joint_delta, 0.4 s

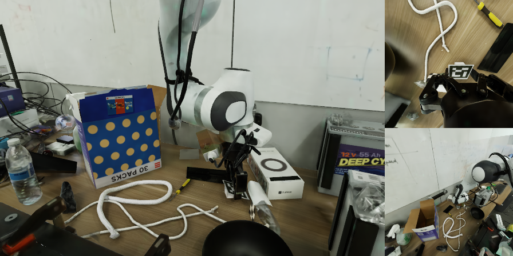R joints -5 50 -5 -113 11 165 39, 562 -107 33, 1 0 -100, 85 53 1, 65. Camera 5 -261 448, 83 42 -36, 45 -89 -3

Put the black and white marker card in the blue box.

R586332455408469405530460
